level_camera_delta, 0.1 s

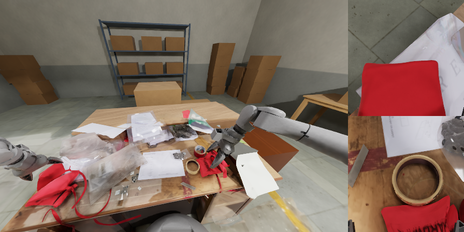R 219 534 382, -38 93 3, 8 0 100, 97. L -757 589 343, -33 89 31, 62 -4 78, 119. Base. Camera 679, 0 52 85, 100 0 0

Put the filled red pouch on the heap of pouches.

R500500500500500500499 L506471489499501501501 B500500500
